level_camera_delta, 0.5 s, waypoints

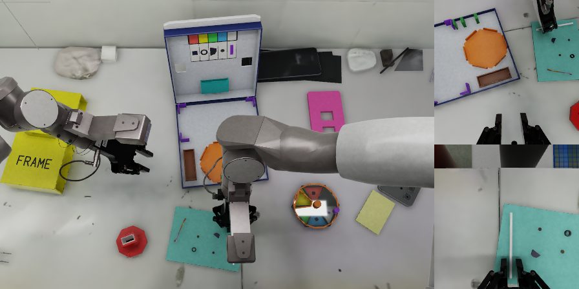R 41 847 118, 0 94 -34, -100 0 1, 12. L -145 772 243, 58 81 -10, -17 0 -99, 26. Camera 863, 1 94 34, 100 -1 0

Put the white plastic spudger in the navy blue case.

R500501499500500500488 L500500500499500500499
